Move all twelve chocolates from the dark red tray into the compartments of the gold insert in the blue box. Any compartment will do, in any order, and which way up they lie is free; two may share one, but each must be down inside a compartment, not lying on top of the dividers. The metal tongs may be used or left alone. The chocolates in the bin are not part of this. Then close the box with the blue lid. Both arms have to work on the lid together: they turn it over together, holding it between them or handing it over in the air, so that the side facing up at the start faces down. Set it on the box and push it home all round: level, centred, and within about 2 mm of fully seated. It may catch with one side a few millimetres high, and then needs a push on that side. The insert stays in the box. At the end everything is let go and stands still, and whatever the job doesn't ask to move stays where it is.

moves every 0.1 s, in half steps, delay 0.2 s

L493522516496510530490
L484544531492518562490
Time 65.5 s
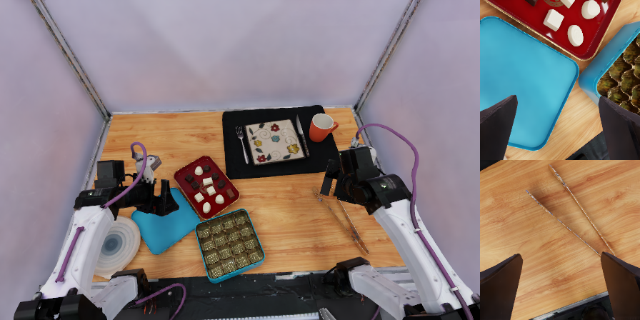C556 R578675340521581555595497468085 L445683336554570547584461462084

L528548564491546578474
L568530599499566580480
L596522622508568563473
L606524629517562547486
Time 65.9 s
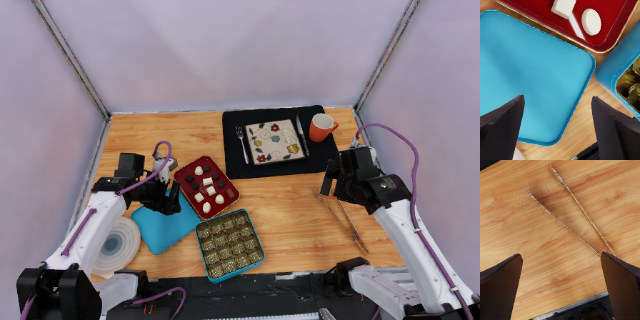C556 R578675340521581555595497468085 L449691340542585532584477451063

L570540591514542531488
L546550561511528521500
L516544527507514512500
L505534512503508508500
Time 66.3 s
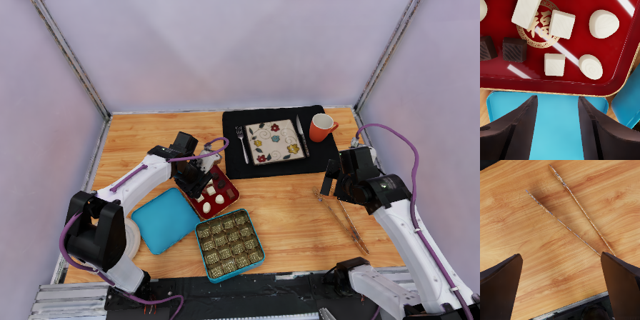C556 R578675340521581555595497468085 L465700354529594519567494426041

L503520508504506504500
L504514504
L506508504
L508504505
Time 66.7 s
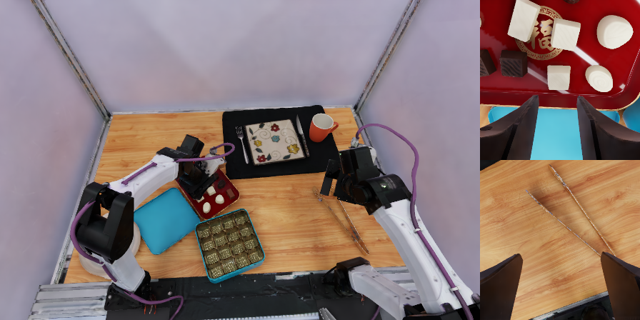C556 R578675340521581555595497468085 L465705355526595518565497424040

L506504504
L506504504
L506504502
L504502502
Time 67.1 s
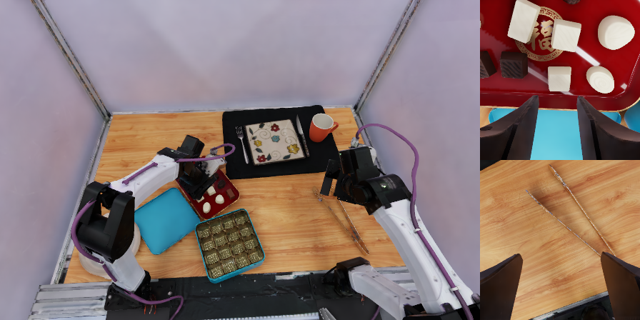C556 R578675340521581555595497468085 L465705355526595518564497424040

hold
hold
hold
hold
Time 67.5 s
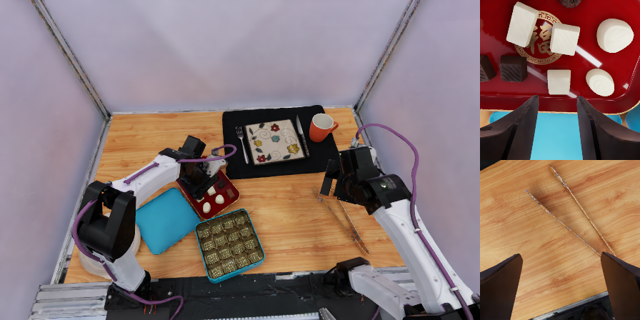C556 R578675340521581555595497468085 L466706356525595518564498423040

L505514508504496498500
L509528517508494497500
L505540508504494498500
L502542498500494500500
L500528496
L500516496498496500500
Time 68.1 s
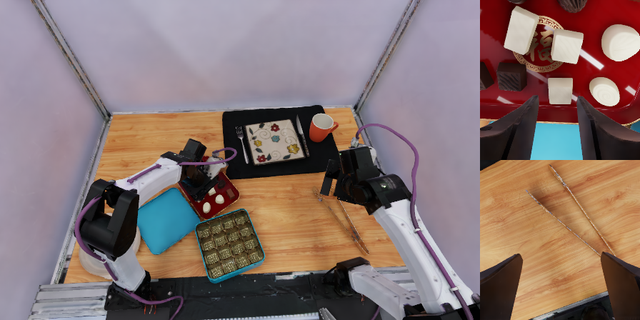C556 R578675340521581555595497468085 L466710356525595520564499423040

L502506500
L504502502
hold
L504498502
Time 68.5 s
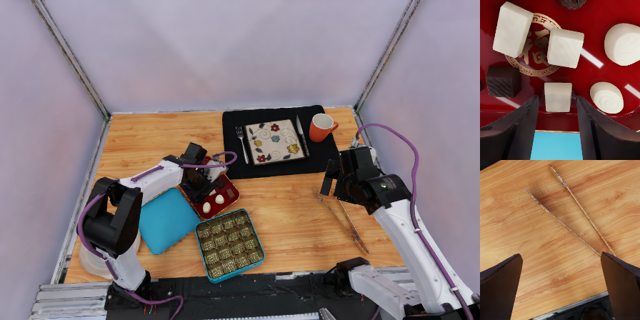C556 R578675340521581555595497468085 L466713355524595519564499423040

L504496502
L504496502
L504498502
L504496502
L502498502
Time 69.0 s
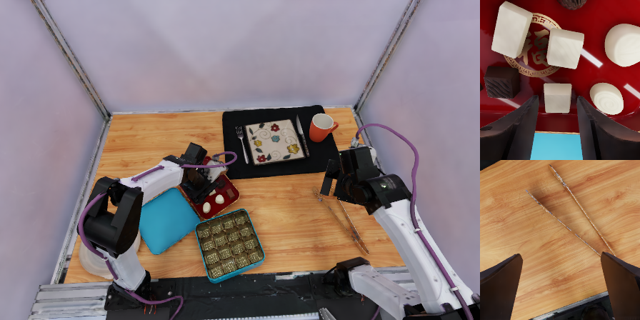C556 R578675340521581555595497468085 L466714355524595519564499424040

L500498502
L500498504
hold
L500498504
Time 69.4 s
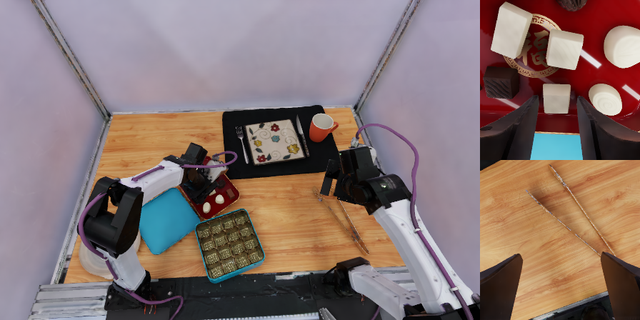C556 R578675340521581555595497468085 L466714355524595519565498424040

hold
L500498502
L502498502
L500498502
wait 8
L500498502502500498473
L500498502502500498473
L500498502500500498481
L500498500500500500488
L500498498500500500488
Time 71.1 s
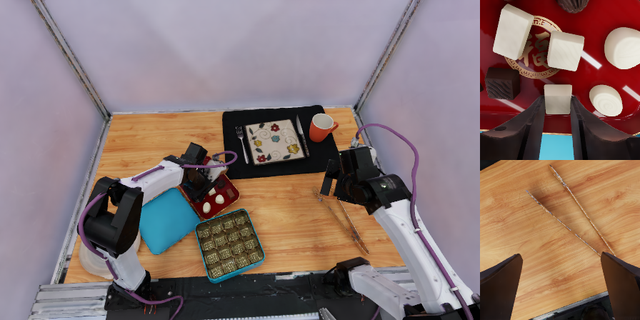C556 R578675340521581555595497468085 L466713355525595519565499424026

L500498498500500500488
L500472498
L500446498
L511402489
L520364475
L556382436500508500490
L587418397498514502490
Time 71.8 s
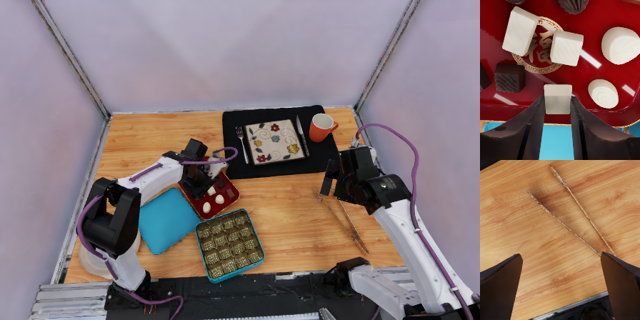C556 R578675340521581555595497468085 L467707356525595520565499424026

L605470363494518506490
L606498357491518509490
L597508360491516509490
L591510366493516510490
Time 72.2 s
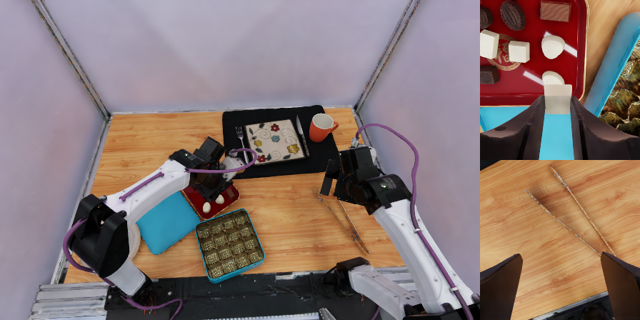C556 R578675340521581555595497468085 L483693344530593520555500417026

L584508377495516508490
L581506389498516506490
L578506417500512502490
L578506439502510498490
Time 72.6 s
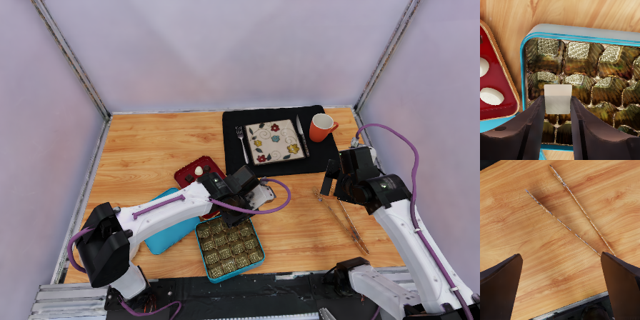C556 R578675340521581555595497468085 L501693323531594512541498409026

L549518461502504502490
L522528475502500504490
L505524490502498506490
L500518498502496504490
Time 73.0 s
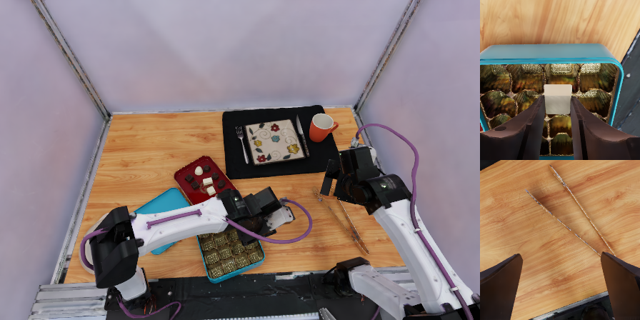C556 R578675340521581555595497468085 L511694312532594509533497406026

L496518498502496506490
L496518498502496506490
L496518498502498506490
L496516498
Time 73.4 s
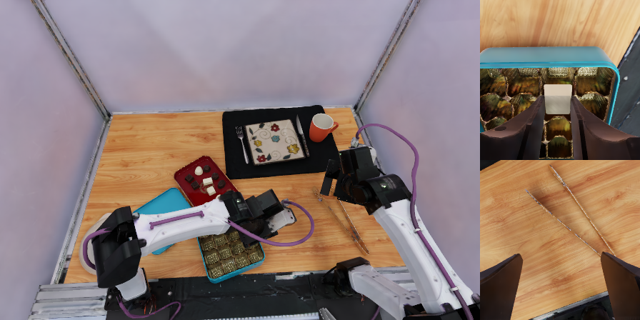C556 R578675340521581555595497468085 L512695312532594509534497406026

L496514498
L496510498
L496508498
L496506498
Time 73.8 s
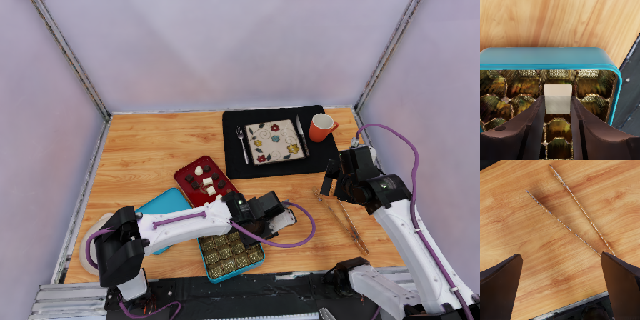C556 R578675340521581555595497468085 L512696312531595510534499406026

L496506498
L496502498
hold
hold
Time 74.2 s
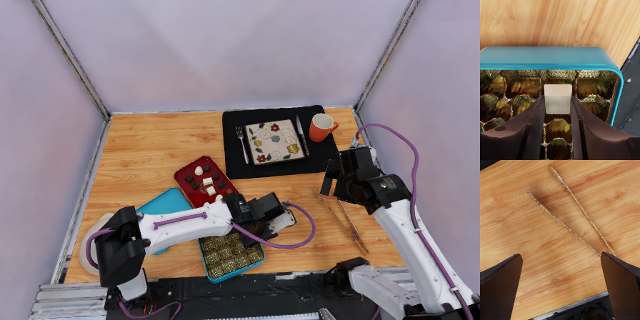C556 R578675340521581555595497468085 L512697311530595510535499406026

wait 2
L506512502500500496490
L514524507503500492490
L510532505502500494490
L506532502500500498490
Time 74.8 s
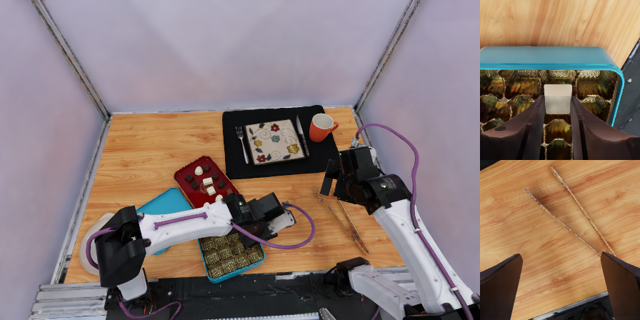C556 R578675340521581555595497468085 L512698311530595510535499406026

L504524502
L502518502
L502510502
L504502502
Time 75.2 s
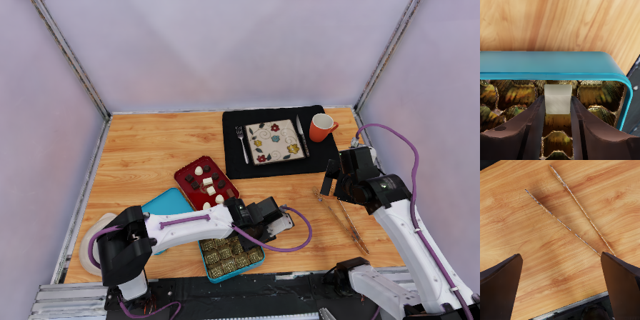C556 R578675340521581555595497468085 L511703311530595510535499406026

L504498502500500498514
L504498502500500500506
L504498502500500500505
hold
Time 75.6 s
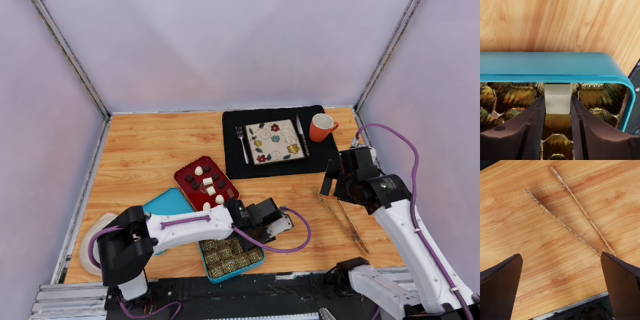C556 R578675340521581555595497468085 L511704311530595510535499406035

hold
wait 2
L502484500
L502470500
L502450500
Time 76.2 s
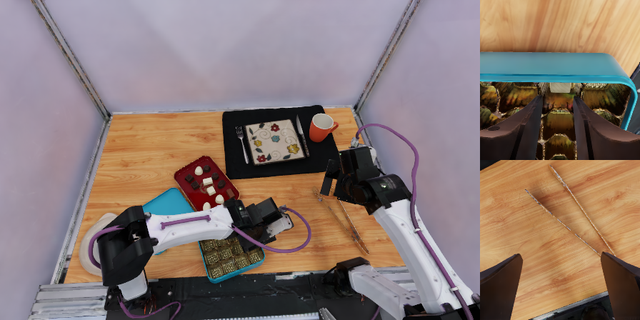C556 R578675340521581555595497468085 L511704312529595511535500406032

L502432498498502498500
L483442519498506498500
L461458538496508500500
L427474575496506500500
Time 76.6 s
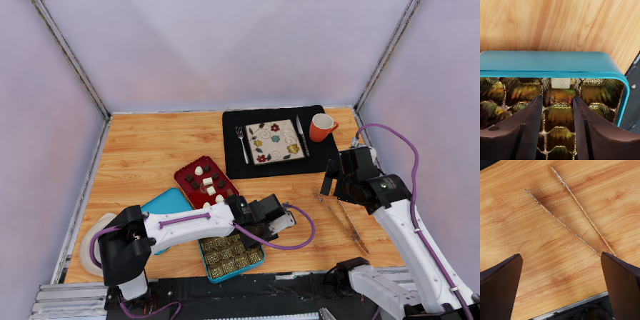C556 R578675340521581555595497468085 L512699312529595511535500406032

L407474612498500498500
L397472630500498496500
L395470630502500496500
L407468632504500494505
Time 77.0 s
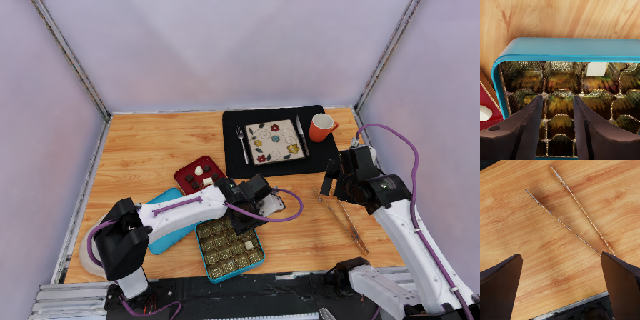C556 R578675340521581555595497468085 L500698328527596508539497408032

L419466641509500493505
L432484646513498491506
L441502642515496491500
L454532593508500495500
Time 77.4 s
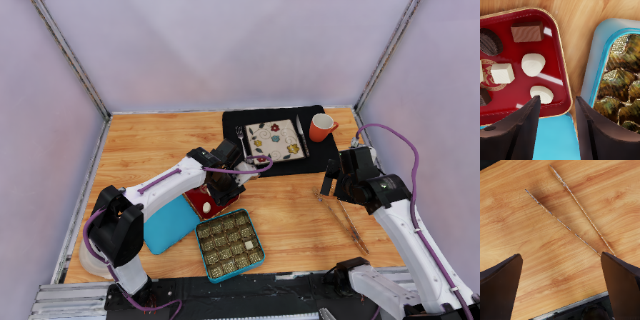C556 R578675340521581555595497468085 L487695348529595513545498411037

L472548558506502496500
L485548519500506498500
L492548493496508500500
L491534485494506500500
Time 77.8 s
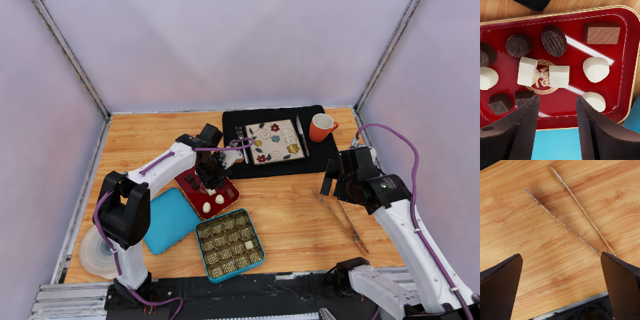C556 R578675340521581555595497468085 L478701363528595516550500413039

L495520488
L496508494
L498504496
L496504494
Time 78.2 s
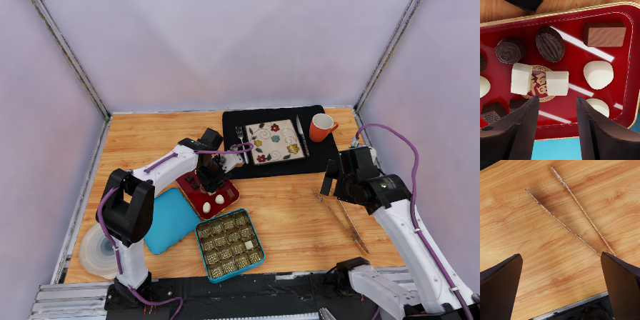C556 R578675340521581555595497468085 L478705362527595514548499412039

L496504494
L496504494
L498500496
hold
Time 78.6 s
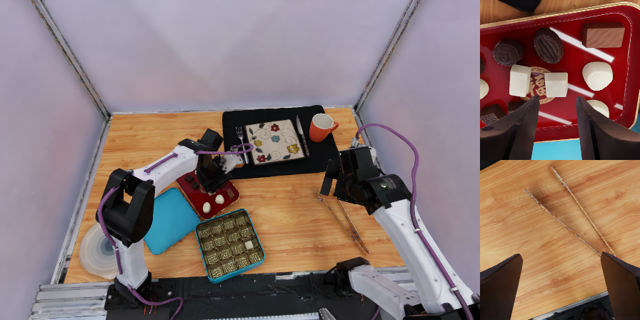C556 R578675340521581555595497468085 L478706361528595513547498412039

L498496502
L498494502
L498494502
L500494500
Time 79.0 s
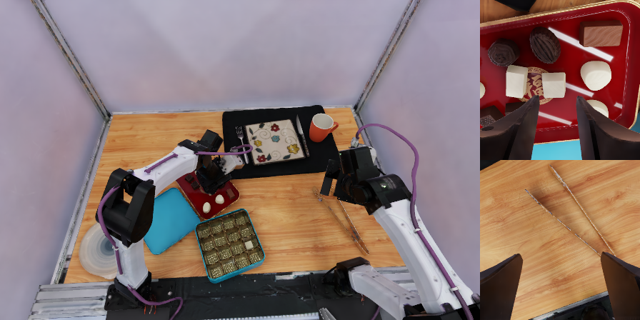C556 R578675340521581555595497468085 L478707361528595512547497412039

L502494500
L502494500
L500494500
L500494500
L500494500
L500494500
L500496500
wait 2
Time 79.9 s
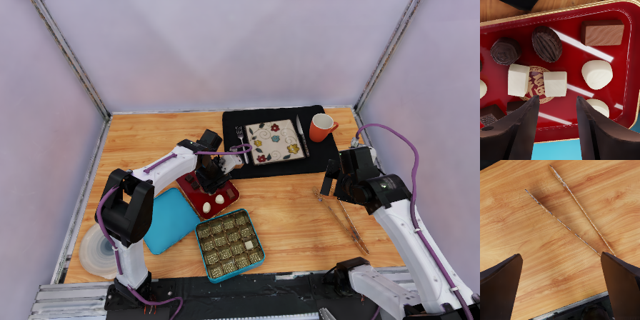C556 R578675340521581555595497468085 L478706361529595513547498412039

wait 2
L503514510504496498500
L505526520508492497500
L503538514504494498500
L499542508500494500500
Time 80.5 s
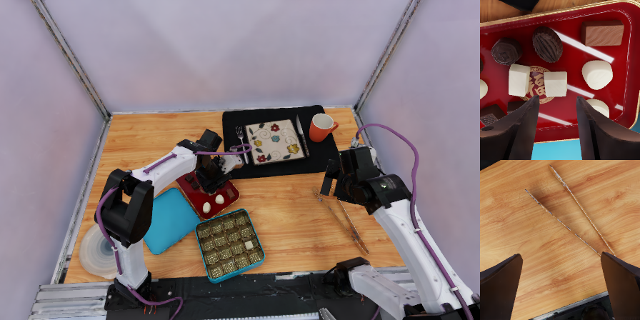C556 R578675340521581555595497468085 L478707361529595513547498412039

L498536504498494502500
L494534500496494504500
L494530500494496504500
L496526500494496504500
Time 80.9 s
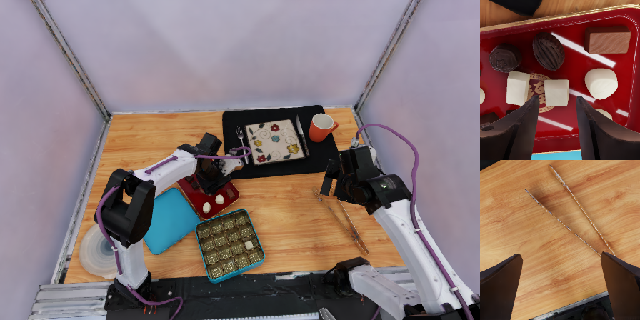C556 R578675340521581555595497468085 L478710362530594516547499412039

L496526502496496504500
L496526502496496504500
L496526502496496504500
L494524500494496504500
L494518500496496504500
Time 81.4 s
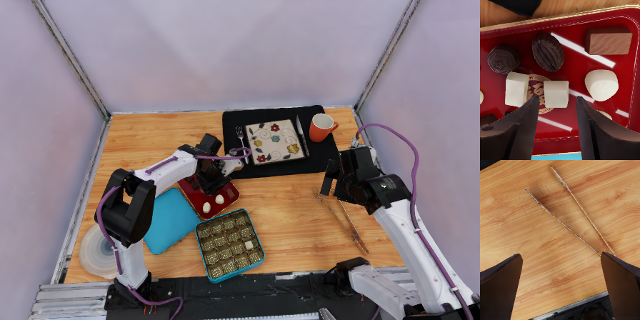C556 R578675340521581555595497468085 L478710362530594515548499412039

L496506502
L498498502
L500496502
L500496502
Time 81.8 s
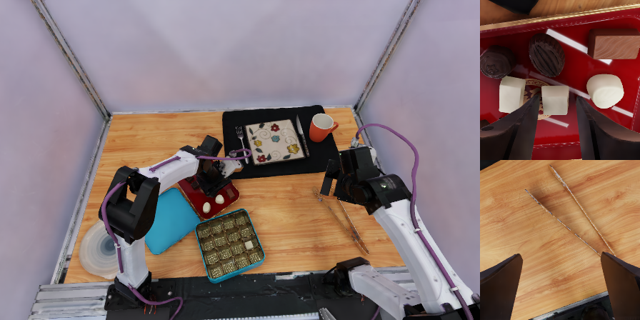C556 R578675340521581555595497468085 L477714361528595513549498413039

L500496502
hold
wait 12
L502496500500502500474
L502496500500502500474
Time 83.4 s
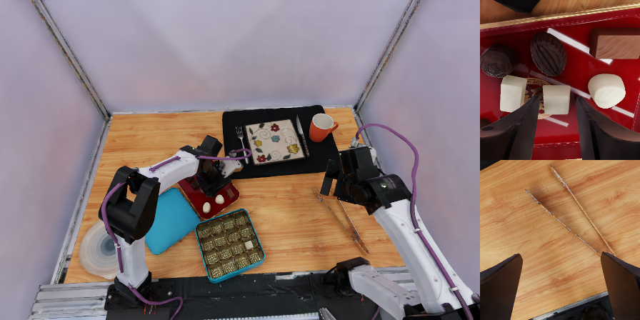C556 R578675340521581555595497468085 L477714362528595514550498413039

L502496500500502500482
L502496500500500500488
L502496500500500498488
L502496502500500498488
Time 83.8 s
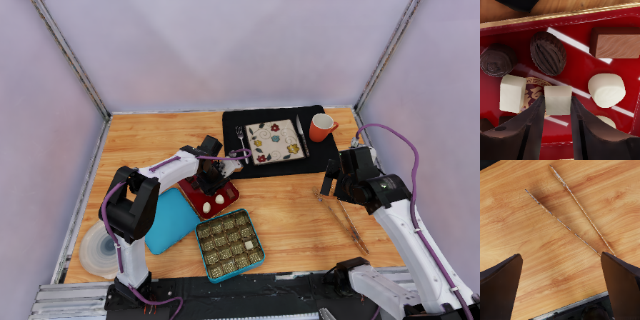C556 R578675340521581555595497468085 L477714361528595514550498413026

L502472502
L502446502
L505404488
L504370472502500498490
L505388416502502498490
L506420370502504500490
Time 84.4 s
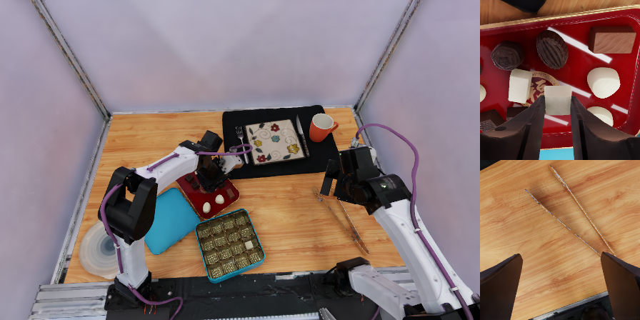C556 R578675340521581555595497468085 L477704362528595514550498413026

L508470322496504504490
L503508302489504509490
L498524311489502509490
L495526323493500510490
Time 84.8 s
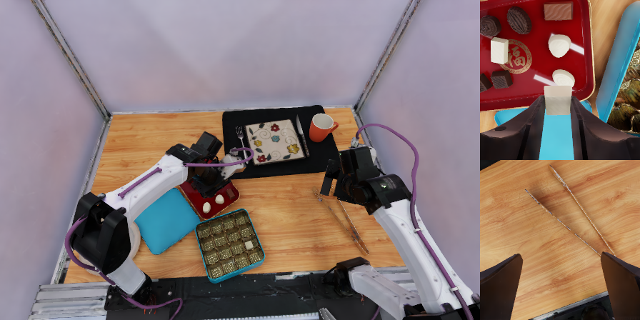C556 R578675340521581555595497468085 L479691345531593517546501411026

L498520342496500506490
L501518356498502504490
L510518384500502500490
L514522403500504498490
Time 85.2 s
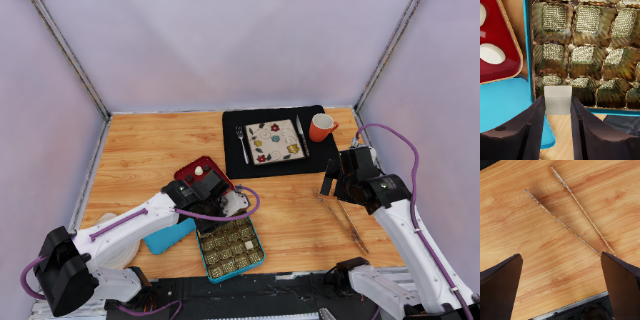C556 R578675340521581555595497468085 L481691318531594513539499408026

L500536434498500504490
L489550457495498508490
L485546481497494508490
L489536491500494506490
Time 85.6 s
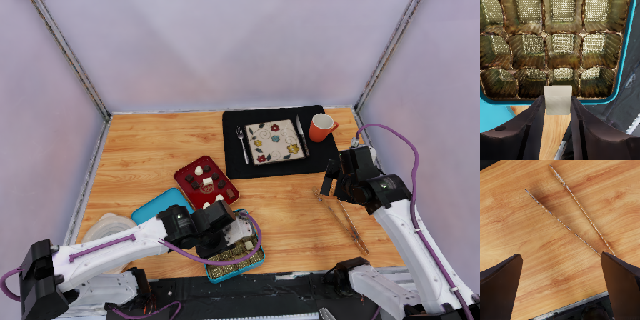C556 R578675340521581555595497468085 L484692302533594510532498405026

L498522496
L500518498
L498518496
L498520496
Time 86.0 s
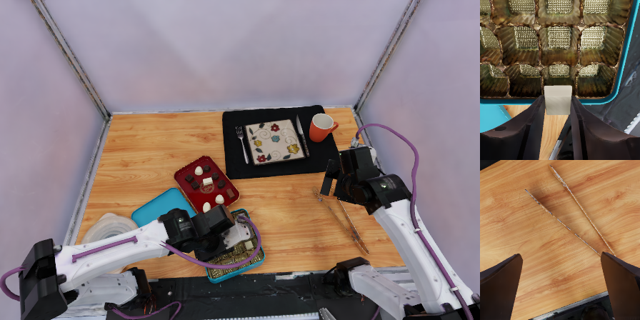C556 R578675340521581555595497468085 L482695301531595509534498406026

L498516498
L498510500
L500504502
hold
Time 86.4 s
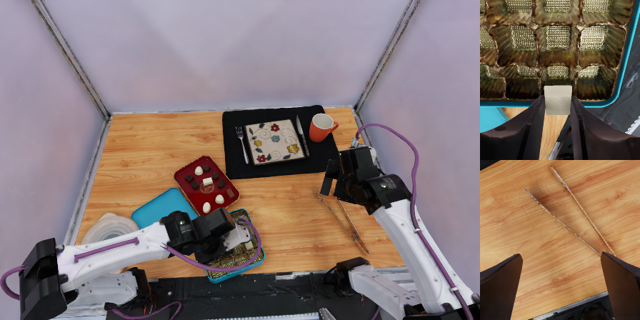C556 R578675340521581555595497468085 L482697300530595510535498406026

hold
hold
hold
L506514502500502498490
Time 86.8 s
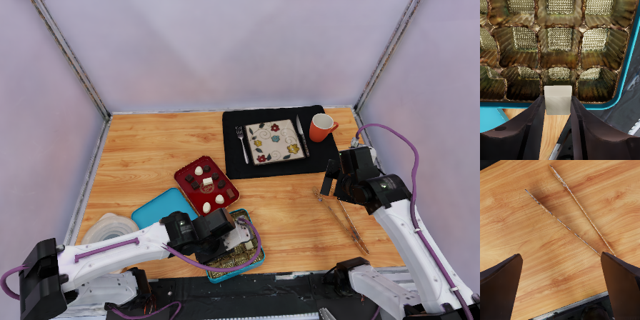C556 R578675340521581555595497468085 L482697301531595510535499406026

L514526507502502494490
L508534505502500498490
L502536500500502500490
L500526500
L498520500498502502490
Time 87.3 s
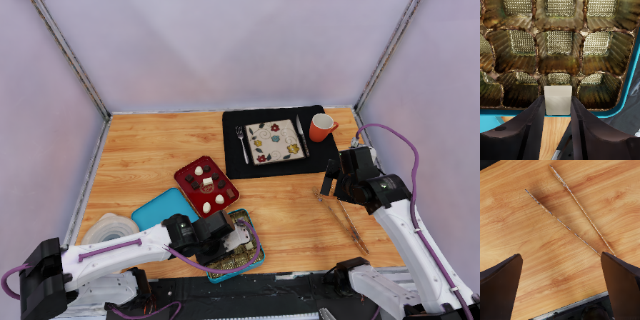C556 R578675340521581555595497468085 L482701301531594511535499406026

L502510500
L502506502
L502504502500500500514
L500504500500500502506
